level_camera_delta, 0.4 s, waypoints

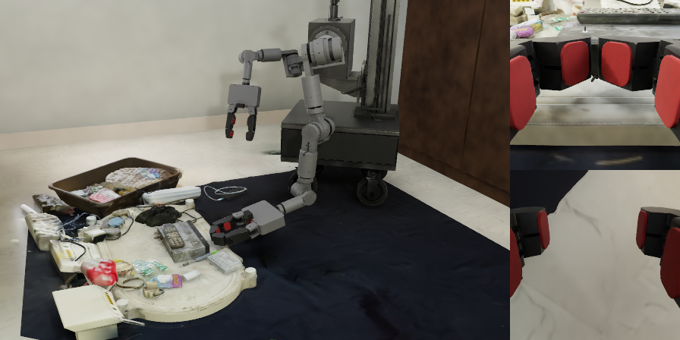R -87 783 2676, -13 95 -28, -91 0 41, 106. L -169 912 1729, -88 20 -43, -42 6 90, 2. Base. Camera 953, 0 34 94, 100 0 0

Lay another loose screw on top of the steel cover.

R500502500500500500501 L500500502500500500499 B500500500
